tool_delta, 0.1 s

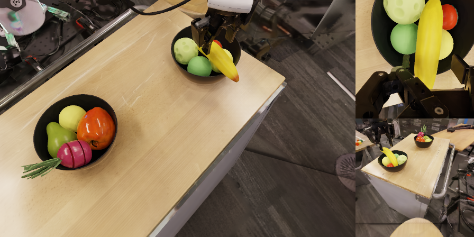R 88 438 410, -2 100 6, 84 -1 54, 60. Camera 553, 0 89 46, 100 0 0

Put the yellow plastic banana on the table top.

R500500523499498500499
